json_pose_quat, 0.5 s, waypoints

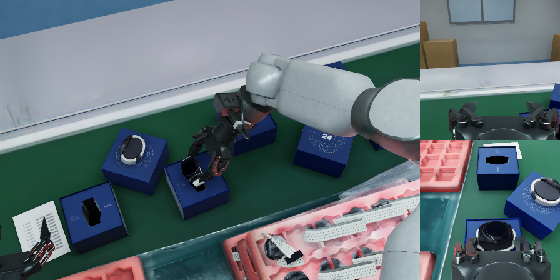R 561 -165 112, -5 54 -84, 100 9 0, 65. L 528 214 165, 95 -13 -28, -14 -99 1, 89. Camera 99 -49 1036, 49 -16 -86, -32 -95 0
{"right": {"position": [0.561, -0.165, 0.112], "rotation": [0.208, -0.648, -0.708, -0.189], "gripper": 0.065}, "left": {"position": [0.528, 0.214, 0.165], "rotation": [0.044, 0.799, -0.052, 0.597], "gripper": 0.089}}

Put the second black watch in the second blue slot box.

{"right": {"position": [0.560, -0.166, 0.098], "rotation": [0.211, -0.644, -0.710, -0.191], "gripper": 0.051}}
